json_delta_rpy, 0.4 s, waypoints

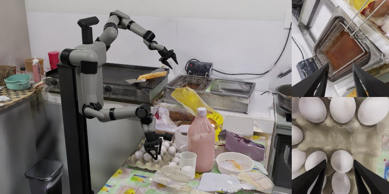R 476 -236 53, 30 1 -95, 3 -100 0, 51. L 396 367 367, 60 16 -78, -59 -56 -58, 45. Camera 898 -1602 888, -31 89 -34, 94 33 0

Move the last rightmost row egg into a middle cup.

{"right": {"position": {"x": 36.5, "y": -17.4, "z": 35.9}, "rotation": {"roll": 0.0, "pitch": -6.2, "yaw": -0.2}, "grip": 0.63}, "left": {"position": {"x": -0.1, "y": -0.1, "z": 0.0}}}
